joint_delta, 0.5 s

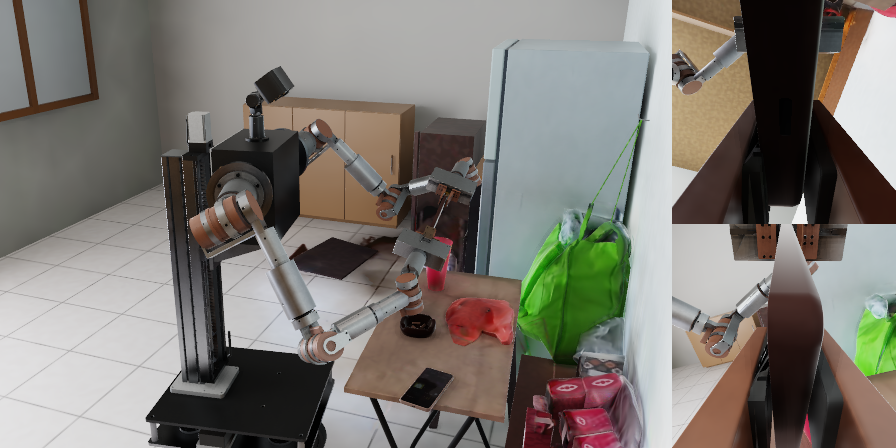R joints -62 71 57 -90 115 37 -61, 587 12 260, 15 98 10, 95 -12 -28, 12. L joints -131 -75 104 -76 80 -83 48, 620 128 328, -20 -96 -18, 95 -14 -28, 11. Torso joints 423. Base. Head 0 54. Camera 655 -1789 941, -18 92 -34, 98 19 0

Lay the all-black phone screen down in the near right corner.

R501500497500501507501488 L498500500501498497507529 B500500500 E500499
